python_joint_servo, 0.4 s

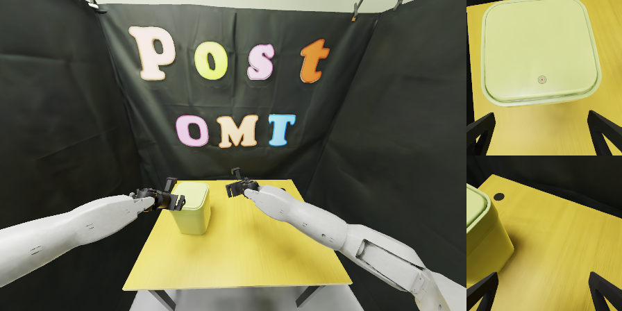R joints -51 -29 66 93 -79 -35 -39, 702 47 371, 71 34 -61, 43 -90 0, 88. L joints 66 77 -85 -112 100 31 -29, 593 344 375, 62 -12 -78, -19 -98 0, 90. Torso joints -138. Base. Camera 151 58 914, 86 0 -52, 0 -100 1
right.servo_j([-0.888, -0.499, 1.160, 1.629, -1.377, -0.617, -0.681])
right.gripper.move(0.088)
left.servo_j([1.150, 1.342, -1.485, -1.957, 1.753, 0.542, -0.505])
left.gripper.move(0.090)
torso.move(-0.138)
base.move(0.000, 0.000, 0.000)

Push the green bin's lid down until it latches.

right.servo_j([-0.891, -0.501, 1.162, 1.629, -1.380, -0.616, -0.681])
left.servo_j([1.153, 1.341, -1.483, -1.957, 1.751, 0.542, -0.505])
